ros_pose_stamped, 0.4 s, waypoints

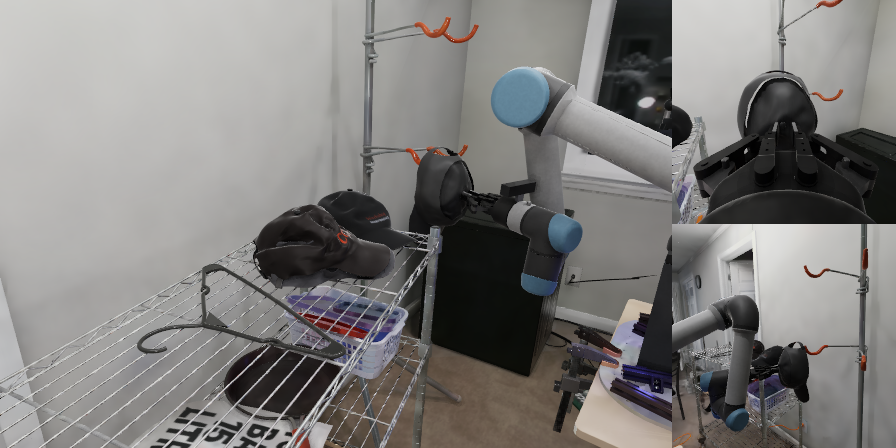R 513 79 63, 93 -35 5, -35 -94 1, 19. Camera 38 1210 406, 60 -72 -34, -77 -64 0
pose: {position: {x: 0.5125, y: 0.0788, z: 0.0634}, orientation: {x: 0.679, y: -0.121, z: 0.711, w: 0.133}}
gripper: {position: 0.0190}

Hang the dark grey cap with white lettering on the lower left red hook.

pose: {position: {x: 0.5457, y: 0.0675, z: 0.0676}, orientation: {x: 0.678, y: -0.123, z: 0.713, w: 0.132}}
gripper: {position: 0.0001}
